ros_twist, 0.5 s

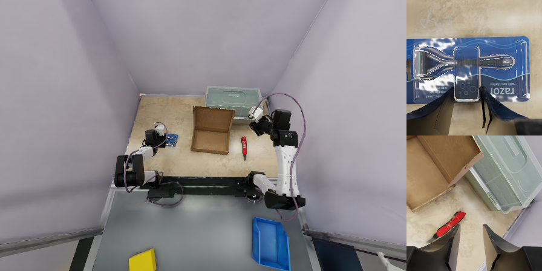R 266 -269 311, 71 40 -58, 67 -63 38, 36. L 294 305 27, 71 -10 -70, -15 -99 -1, 39. Camera -160 20 978, 47 -1 -88, 0 -100 2

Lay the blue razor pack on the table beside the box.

right_twist: {linear: {x: 0.000, y: 0.000, z: 0.000}, angular: {x: 0.00, y: 0.00, z: 0.00}}
right_gripper: {position: 0.036}
left_twist: {linear: {x: 0.000, y: 0.001, z: 0.000}, angular: {x: 0.00, y: -0.01, z: 0.00}}
left_gripper: {position: 0.000}
